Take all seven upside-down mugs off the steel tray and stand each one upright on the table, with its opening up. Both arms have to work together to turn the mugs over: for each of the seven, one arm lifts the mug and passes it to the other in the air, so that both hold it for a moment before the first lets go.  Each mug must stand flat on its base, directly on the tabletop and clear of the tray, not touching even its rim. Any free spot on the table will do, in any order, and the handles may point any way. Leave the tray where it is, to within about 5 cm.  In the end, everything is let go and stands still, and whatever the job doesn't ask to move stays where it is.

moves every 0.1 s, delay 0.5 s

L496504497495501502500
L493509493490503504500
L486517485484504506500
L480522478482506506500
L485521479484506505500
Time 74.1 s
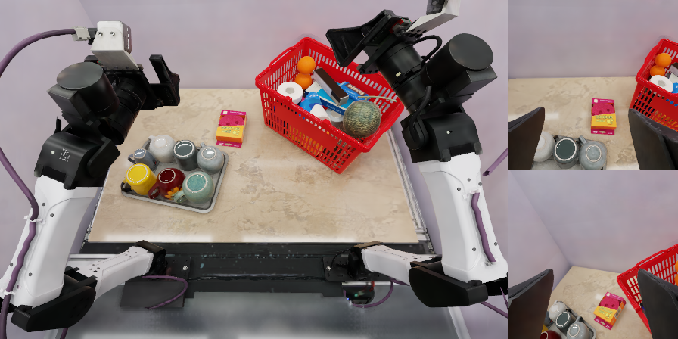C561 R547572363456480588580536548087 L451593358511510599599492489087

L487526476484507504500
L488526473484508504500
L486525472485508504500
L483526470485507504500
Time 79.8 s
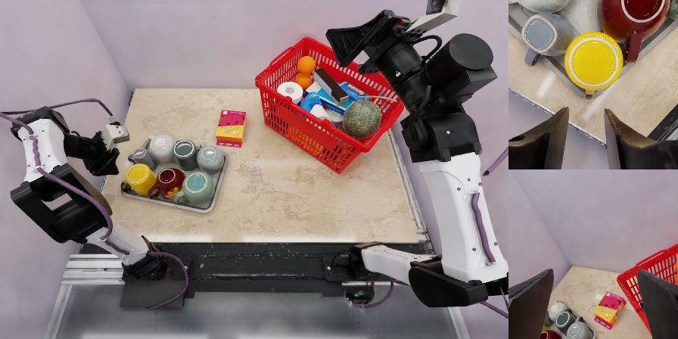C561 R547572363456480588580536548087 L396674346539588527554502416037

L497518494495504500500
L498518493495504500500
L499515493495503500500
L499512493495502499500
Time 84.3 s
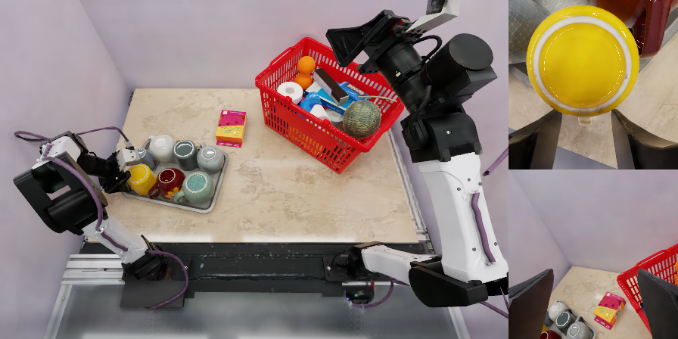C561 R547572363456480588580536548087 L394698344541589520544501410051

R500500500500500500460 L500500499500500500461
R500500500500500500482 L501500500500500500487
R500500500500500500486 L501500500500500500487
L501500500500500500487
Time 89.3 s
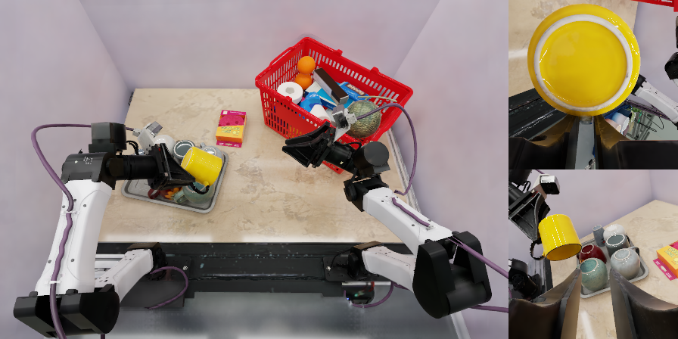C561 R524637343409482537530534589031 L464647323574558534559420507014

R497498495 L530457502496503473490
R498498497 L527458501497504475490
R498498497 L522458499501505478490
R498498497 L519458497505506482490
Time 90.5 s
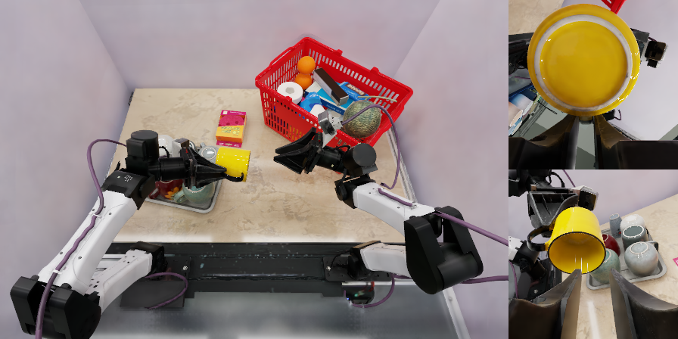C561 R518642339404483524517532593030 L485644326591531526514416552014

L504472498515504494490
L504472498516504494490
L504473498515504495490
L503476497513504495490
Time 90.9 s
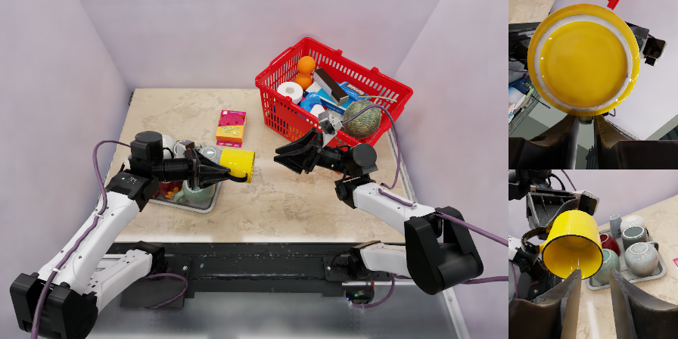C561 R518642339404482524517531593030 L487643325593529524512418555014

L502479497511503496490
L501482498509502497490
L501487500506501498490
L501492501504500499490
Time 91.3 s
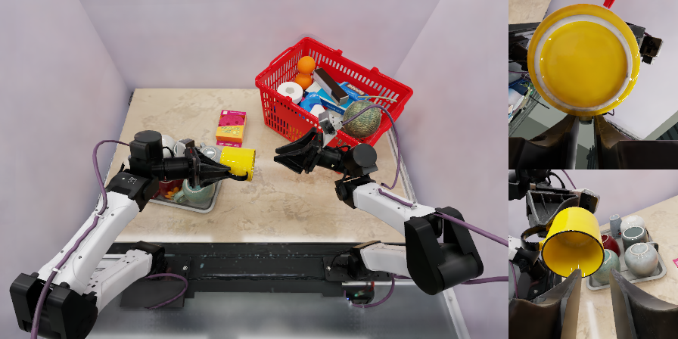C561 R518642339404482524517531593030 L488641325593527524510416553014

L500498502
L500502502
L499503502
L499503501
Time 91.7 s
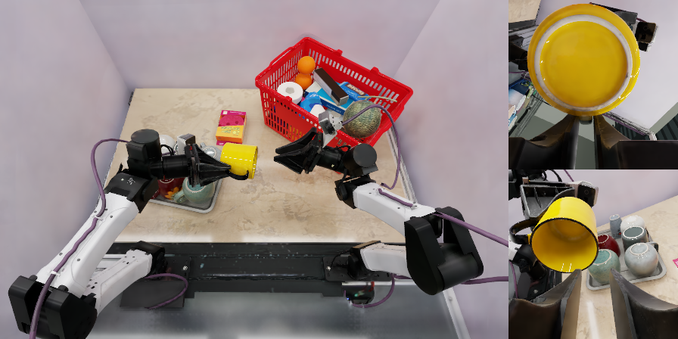C561 R518642339404482524517531593030 L488637324595521523509411545014

L500503501
L500503502
L499503502
L499503501
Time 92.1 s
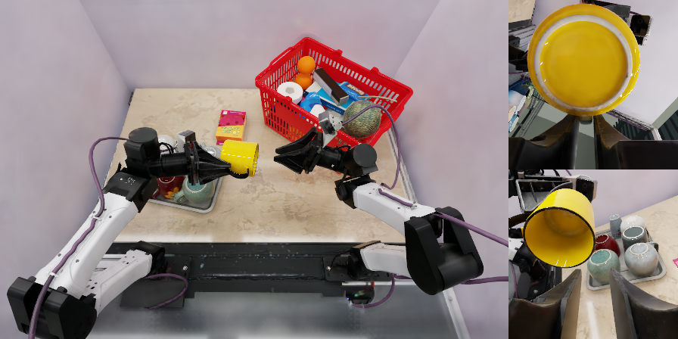C561 R518642339404482524517531593030 L489635324595519523508410542014

L500503501
L500503501
L499503501
L499503501
L500503501
L500502501
L500502501
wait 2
R494499502501499501516
R488498503501499501516
R479497506501498501512
R472495510501498501500
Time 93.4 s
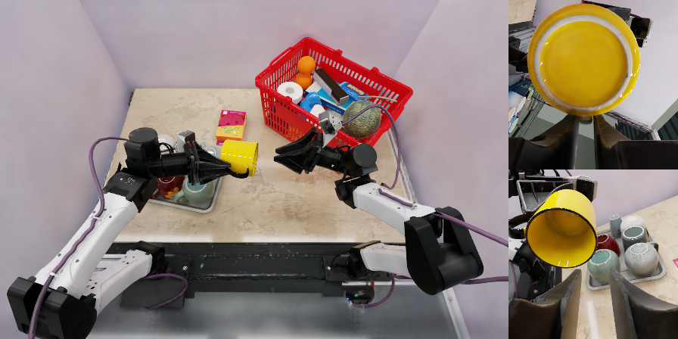C561 R518642339404482524517531593030 L488635325595520524508410543014

R471494514
R474496514
R478499514500504500500
R486500513500505500500
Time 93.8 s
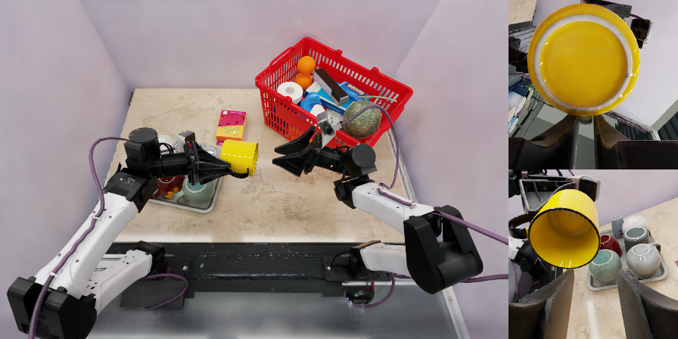C561 R516642338404482521515531594046 L488635325595520524508410543014

R488501514499505500500
R489502513499504500500
R488502512499504499500
R487502511499503499500
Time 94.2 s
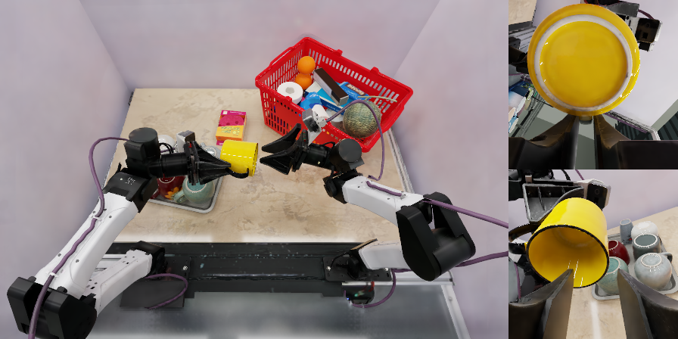C561 R508640339403481516510529595046 L488635325595520524508410543014

R488501511499503499500
R488502511499503499500
R490503511499503499500
R493503509499503499500
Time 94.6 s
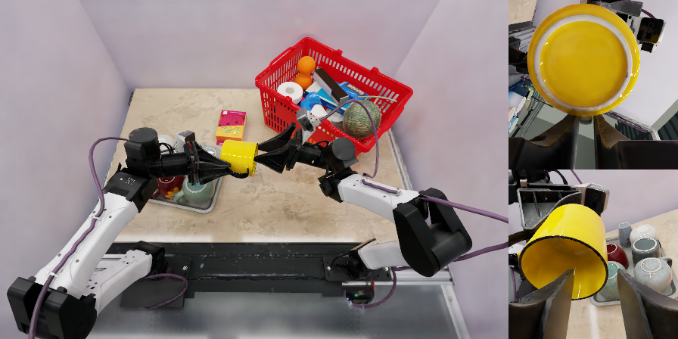C561 R504640340404480518511529595046 L488635325595520524508410543014

R495502509499503500500
R496502509499503500500
R496502508
R496501508
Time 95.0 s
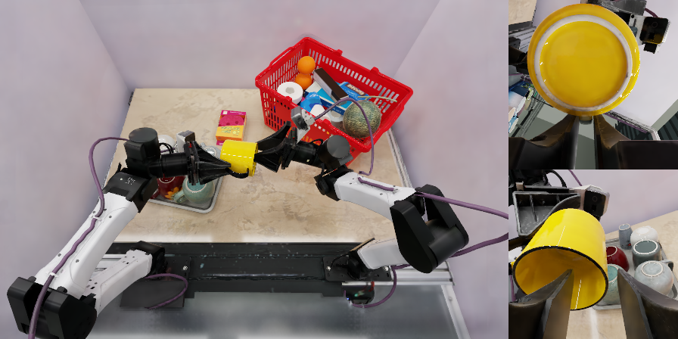C561 R502640340404480518511529595046 L488635325595520524508410543014

R497500506
R499499504
R500500502
hold
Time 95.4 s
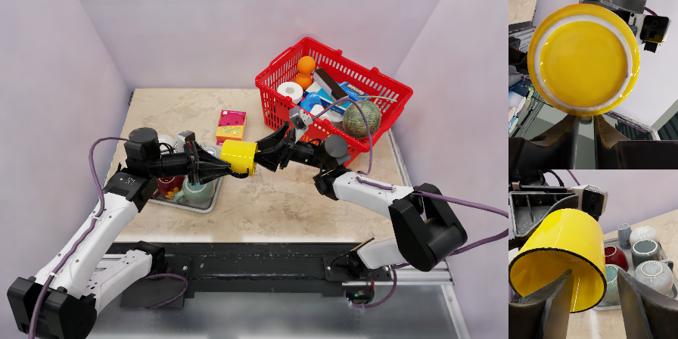C561 R501641341404481518512530595046 L488635325595520524508410543014

hold
hold
hold
R500500500500500500460
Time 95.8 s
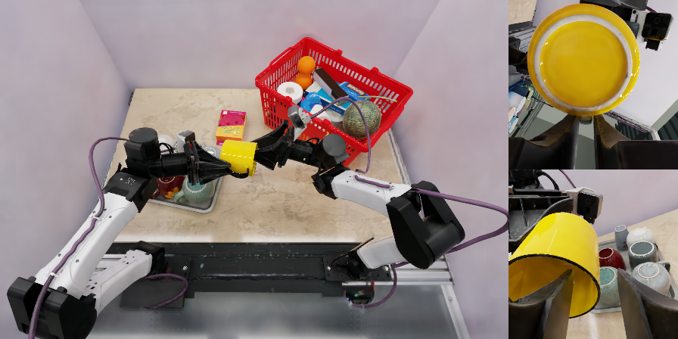C561 R500640343404480520514530594046 L488635325595520524508410543014

R500500499500500500460
R500500499500500500467
R500500499500500500493
R500499499499500500493
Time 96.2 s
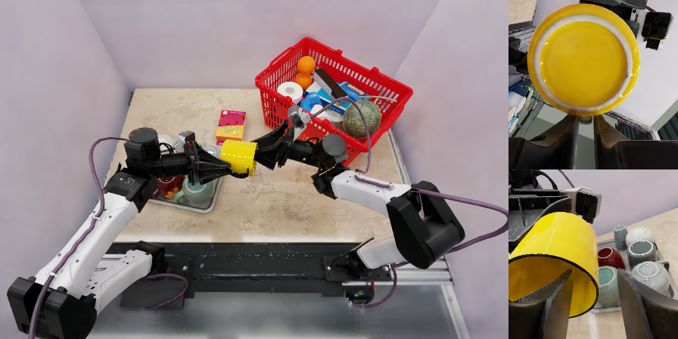C561 R500641343404481521514530594046 L488635325595520524508410543014

R500499499499499500494
R500498499
R501498499
R501497499
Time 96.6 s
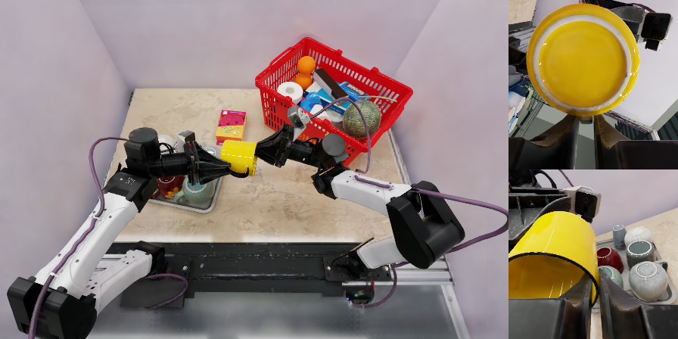C561 R500641343404481521515529595008 L488635325595520524508410543014

R501497499
R500497499
R500497499
R500497498
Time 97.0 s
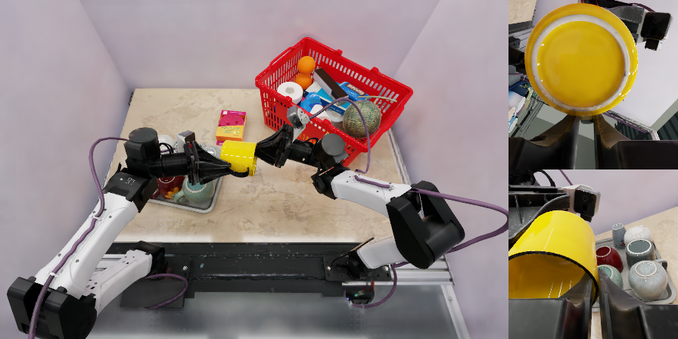C561 R500641343404482521515529594007 L489635325595520524508410543014

R500497498
R500497498
R500498498
R500497499
R500497499
R500497499
R500498499
R500498499
R500497499
R500498499
R500498499
R500498499
R500498500
R500498500
R500498500
R500498499
R500498500
R500498500
R501498500 L500501500500501500523
R500498500 L500501500500500500523
L500501500499500501521
R500498502504502501500 L499503502496498501500
R501497503505502501500 L499504503495497501500
R501498503505502500500 L499504503495497501500
R501498503505502500496 L499504503495497501500
R509498501505502500496 L490502502495498501500
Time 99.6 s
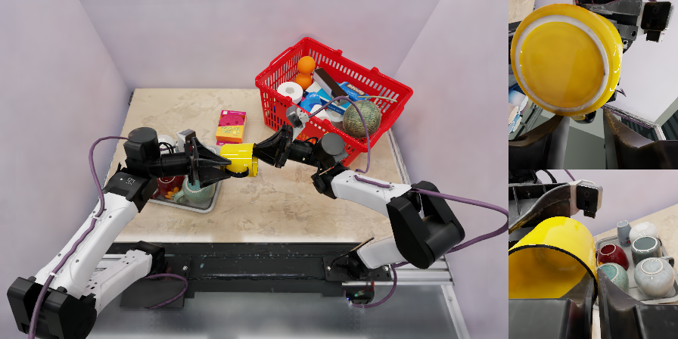C561 R500642342404483520513534593005 L489634324596518522508408539035

R518498499504502500496 L482500501496498501500
R524504496502504496496 L470497500499498502500
R529511494500507492496 L463493497503498502500
R527527491497508486496 L462492500507497507500
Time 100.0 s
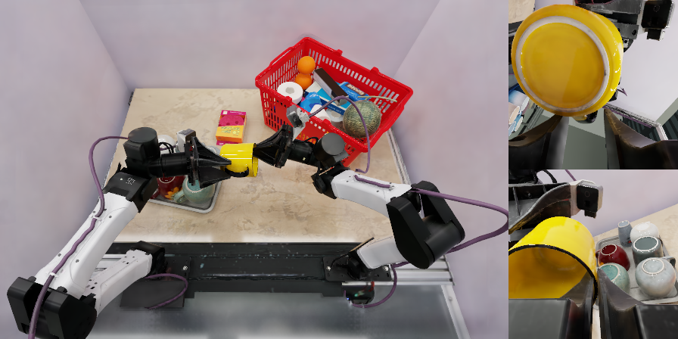C561 R500641342404482519513533593005 L489635324596519522509408539036

R523543492494509481496 L465495503510497511500
R521558495490510478496 L468501510510498515500
R521569498487510476496 L470509516508498516500
R521569500486511477496 L474513518505498515500
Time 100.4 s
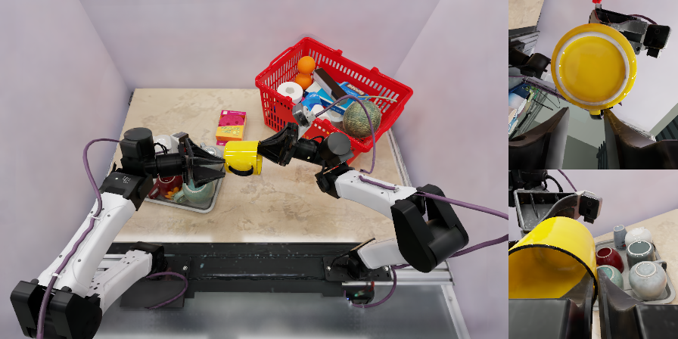C561 R504638342404481521515528595005 L483638327593523528508412546036

R523567499487510477496 L474515521505497516500
R525565497488509478496 L473513524505497516500
R526564493488508478496 L470513528505496517500
R528563491488507478496 L469514531503496517500
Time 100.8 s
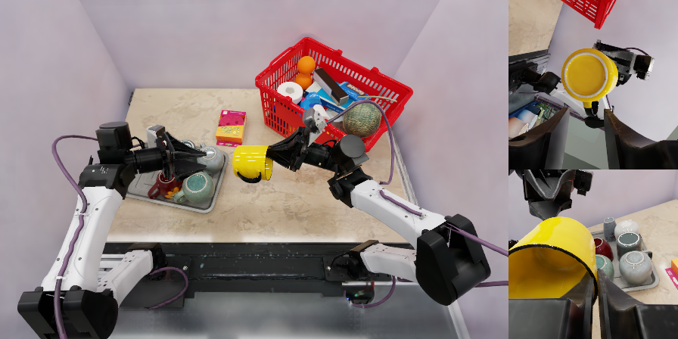C561 R510639339404489526523522595005 L471637332587531538515410541036

R529561488487506477496 L469514530502496517500
R530559486487505477496 L469513531502496516500
R532556484487504478496 L468513531501496516500
R532552482487503478496 L467514531500496516500
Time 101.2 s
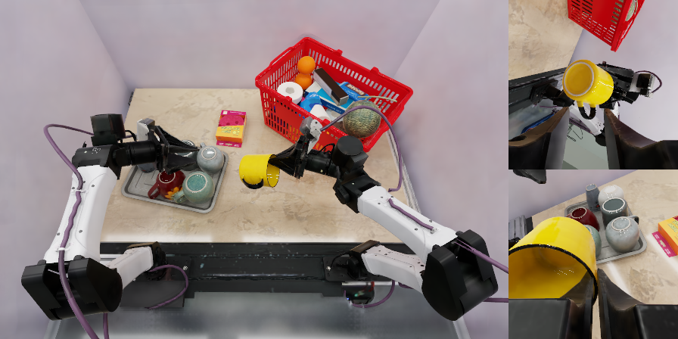C561 R515651339406507535535522591005 L463643340580543542526413541036

R533548481487502479496 L466513532500496516500
R532543480487501479496 L465514531499495517500
R533538480487500480496 L465513531498495517500
R532531480487500481496 L464513531498495517500
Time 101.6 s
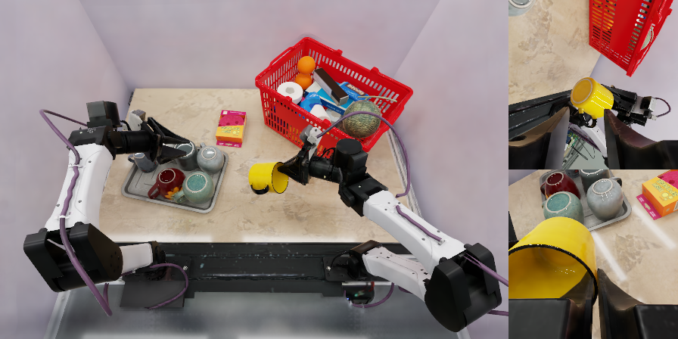C561 R522661338412526541546521586005 L454649350570556545537418544036

R532525479488500481496 L463513531497495516500
R532523477487499481496 L462515529496494516500
R532522476487499482496 L462514528495494516500
R534522475485499481496 L462514527494493517500
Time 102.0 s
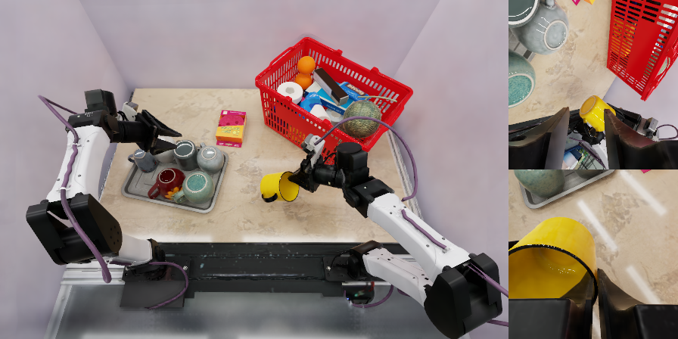C561 R531672336421545542554518582005 L445655360558567546547426548036

R535522473484499481496 L461514527494493518500
R533520473484498482496 L463513524494494517500
R533520472482498481496 L462514523493493517500
R534521470480498480496 L461515523492493518500
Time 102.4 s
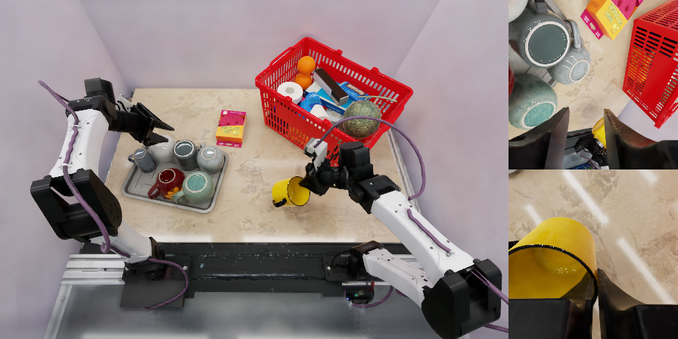C561 R539676334432560542560513579005 L435662370545577545555436554036

R530520470481498482496 L466512519493494516500
R532519469480498480496 L466514518491493518500
R532518468479498480496 L466515515490493518500
R527516470481497483496 L472510512492494515500
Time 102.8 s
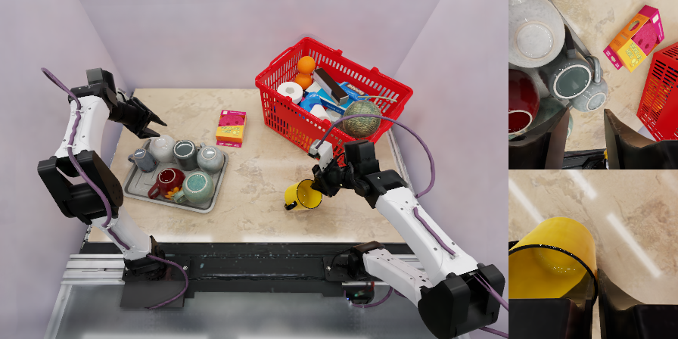C561 R549678332444572540564508576005 L425667379529586542560450562036

R525516470480497483496 L476512509491495515500
R524515469480497483496 L481511506491495515500
R523514470480497483496 L483508508491495515500
R518513471482497487496 L489505505493496511500
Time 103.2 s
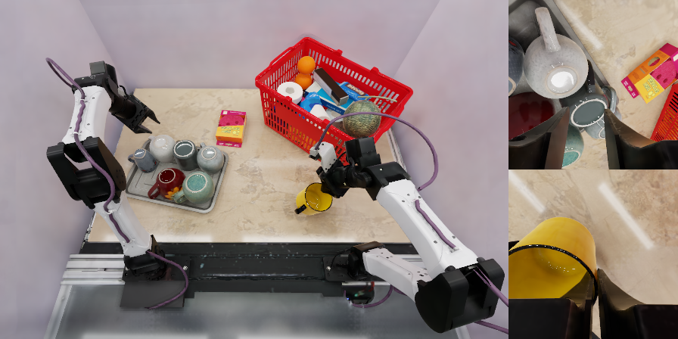C561 R556679330458584534566503575005 L415673386513592536563465569036

R514516471483496490496 L491506501494497508500
R510517471484496492496 L493505498496497506500
R508519472485496493496 L493505500497497506500
R507519471485496494496 L495505502498497505500
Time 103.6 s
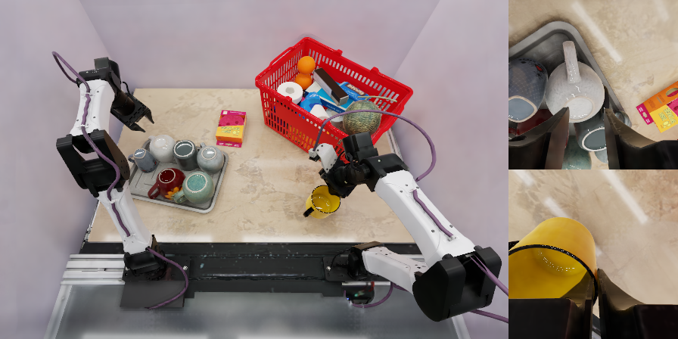C561 R563681329471592528567499574005 L408678390498596529564479574036

R508520471485496495496 L496506504498498505500
R508522471484496495496 L496506505498498504500
R508525470484496494496 L496505506499498504500
R508524470484497495496 L497502505500498504500
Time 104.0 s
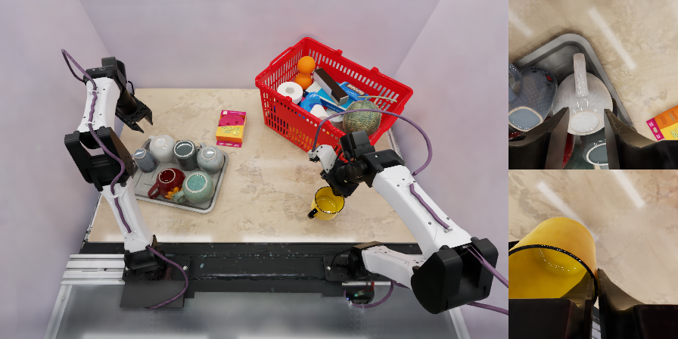C561 R565682328478595524567496574005 L405681391490597523564489576036

R507522470484497495496 L498498503500498503500
R506519470485497496496 L499496503501498502500
R506518471485497497496 L500496503
R506517470485497497496 L500496503
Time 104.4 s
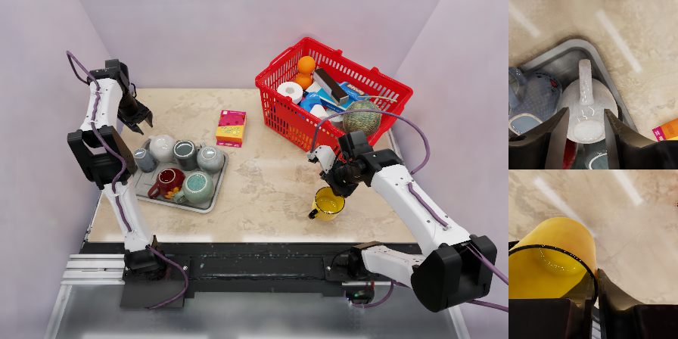C561 R566683328480595524567495574005 L404684391486597520564493577036

R506517470485497497496 L500496503
R505516471486497497496 L500496503
R504510475488498498496 L500497502
R503505481492498499496
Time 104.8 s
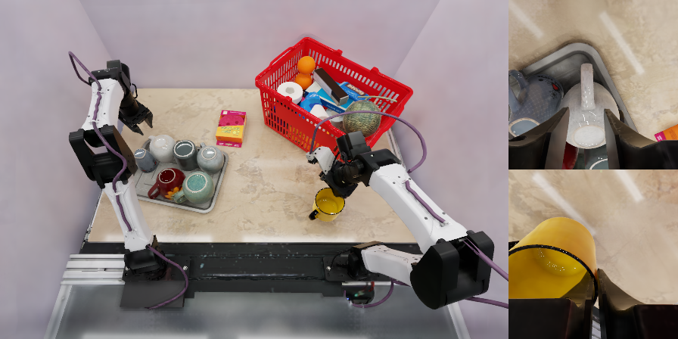C561 R566684328482596523567495574005 L403685392485597519563495577036

R501501488495499500496
R500500492497499500496 L500502498
R499500495
R499500498
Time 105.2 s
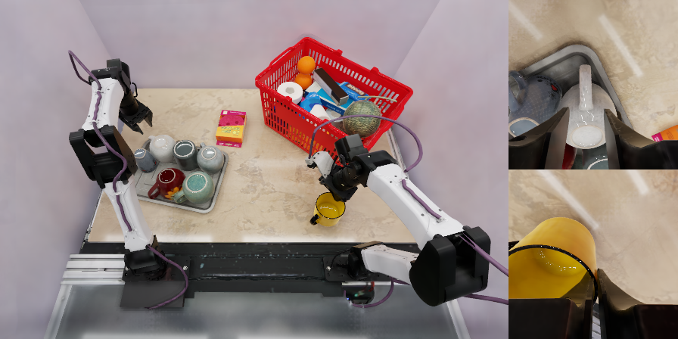C561 R567688325484597516565499576005 L403684393483597520562495578036

hold
hold
hold
R500506501504500504496 L501507499498501500515
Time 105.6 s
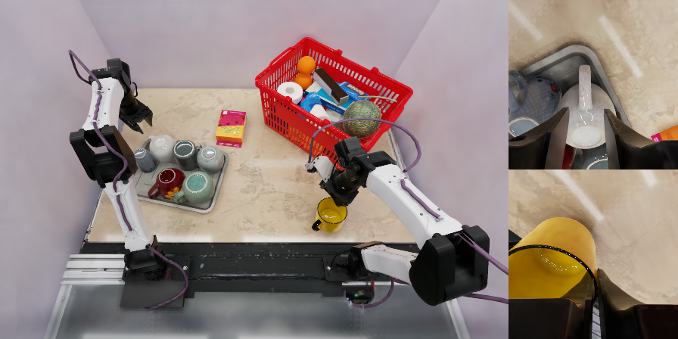C561 R568689321484598510564502576005 L403684393483597520562495578036

R500512502507500507496 L502514498497501499515
R500514503509500509496 L502526498495501499511
R499510509510500509496 L503533497494501499500
R497505514511500508496 L503536497494501499500
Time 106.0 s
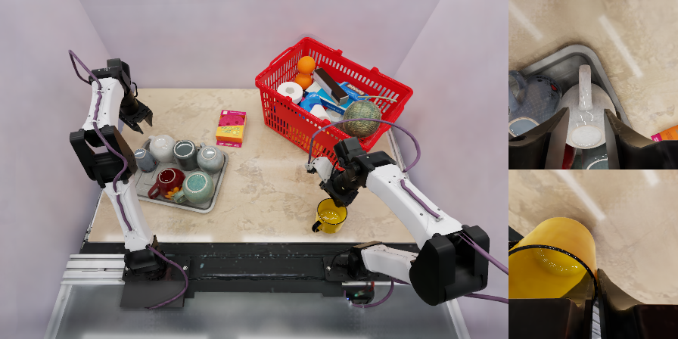C561 R568689321484598510564503577005 L403685393483597520562495578036

R496502515509500506496 L502527499496501499500
R497501513507500504496 L501521501
R498501512506500503496 L500517503
R499502511505500502496 L500517502500501500500
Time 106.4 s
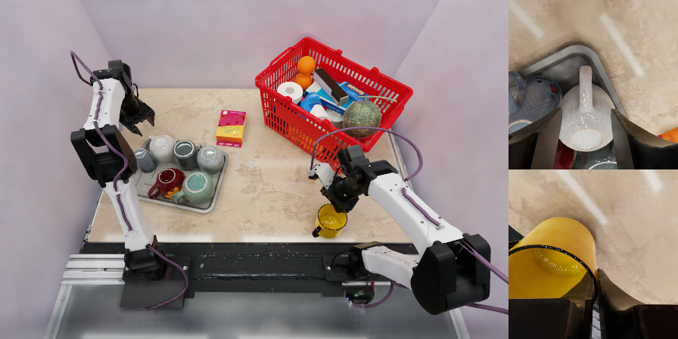C561 R568693318480597511564505577005 L403687392484597517562496578051

R499502510504501502496 L500516502
R499501510504501502496 L500515502
R499501510504501502496 L500517501
R499502509504501501496 L501517500
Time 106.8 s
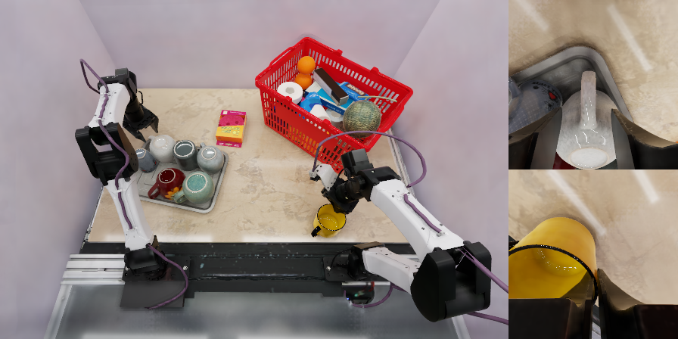C561 R568695319475596515563504577005 L404695391485598512562500578051

R499502509504501501496 L500516501499501500500
R499502508504501501496 L500513501
R500502509504501501496 L500511501
R500502509503501501496 L500507501
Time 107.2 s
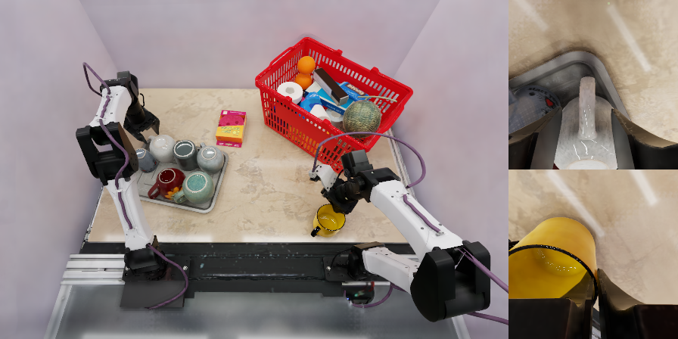C561 R568696319475595516563504578005 L404698391485598512562500578051

R500502508503501501496 L500504502
R500502508503501501496 L500503502
R500502508 L500503502
R500501506 L500503501
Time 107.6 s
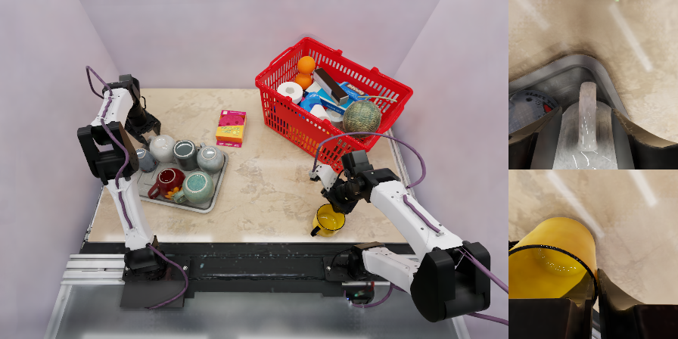C561 R568696319475595516563503578005 L404701391485598511562501578051

R500501504 L500503500
R501501502 L501503499
R501501502 L501502498
R501501502 L501502498
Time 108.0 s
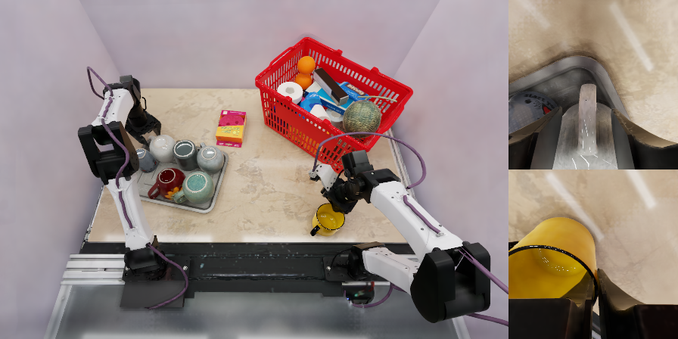C561 R568696320474595518563503578005 L404702391485598511562501578051

R501501502
R501501502
R500501502
R501501502
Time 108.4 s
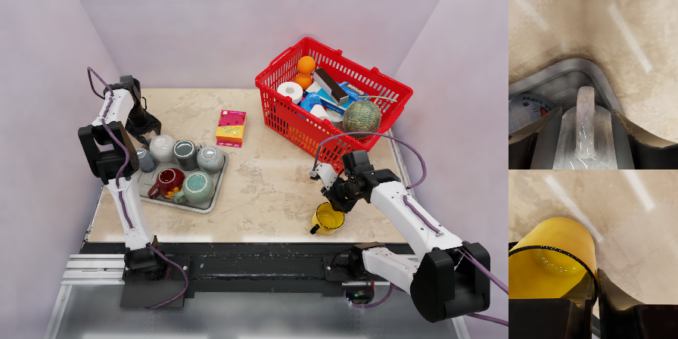C561 R568696321473594519563502577005 L404702392485598512562500578051

R500501502
R501501502501500499526 L499499500500500500460
R501501502501500499526 L500499500501500500460
R501500502500500499522 L500499500501500500461
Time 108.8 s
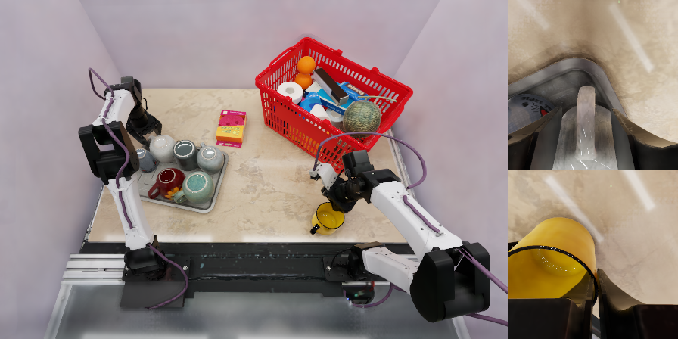C561 R568696321473594519563502577005 L404703391485598511563501578051

L500499500500499500483
R501499497 L500499500500499500484
R501498497 L500499500500499500484
R501498498
R502498498
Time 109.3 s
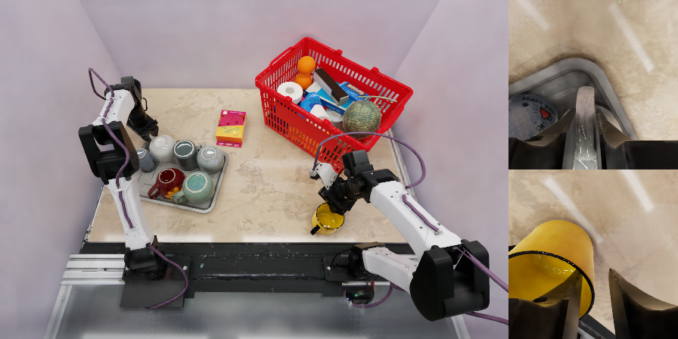C561 R567697322473594520563502577029 L404703391485598511563501578018

R502498498
R501498499
R500497500
R502489500 L500490500
R505480499 L500482500
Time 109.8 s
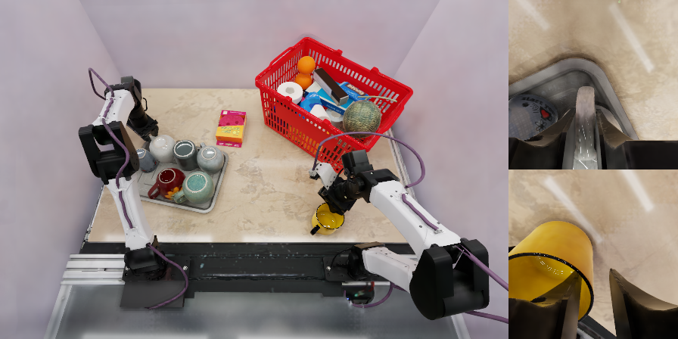C561 R567697322473594520563502577030 L404703391485598511563501578018

R503469498502502504500 L500464499504501498490
R502463495501503508500 L501447499509503495490
R490468495499504513500 L502437497515506492490
R478475495496504518500 L502424497522509489490
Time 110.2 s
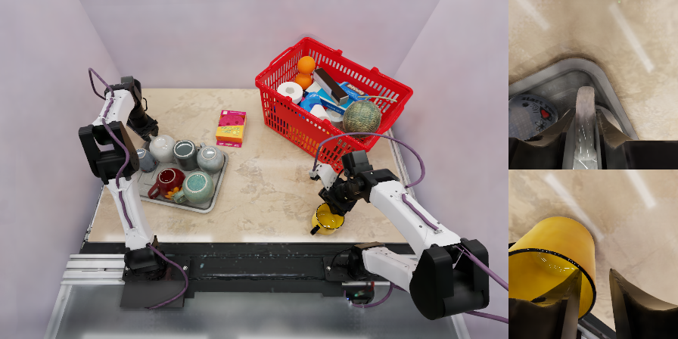C561 R568697320474595518563503577030 L404703391485598511563501578018

R477488494496502515500 L503429498521508490490
R472490496495502516500 L502431499524509489490
R467489500495503517500 L504440500526511488490
R460485504495503520500 L509447495527513485490
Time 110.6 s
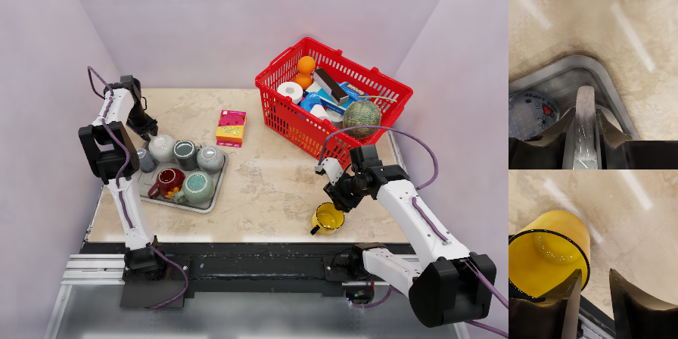C561 R570688321473594522566501575030 L404701391485598511563501578018

R455482506495503521500 L510443494529514484490
R452480509496503522500 L511437497533514484490
R451479512497503522500 L514435498535515484490
R451477513497503522500 L519437495536515484490
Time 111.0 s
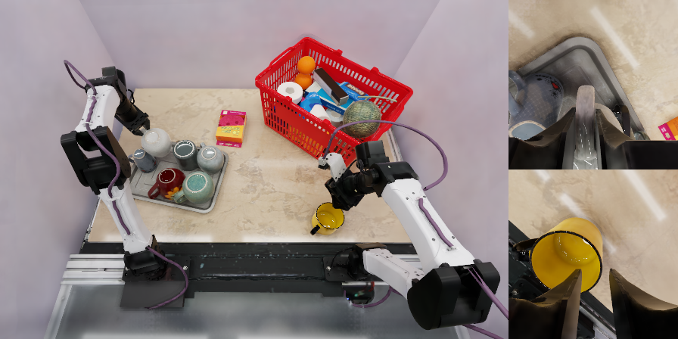C561 R565683321463590521567511573030 L404687388492597525567487573018

R451476514496503523500 L523440493535516483490
R451474515496503523500 L528442490535516482490
R451473515496503523500 L532442489535516481490
R453472515496503522500 L538443487534516480490
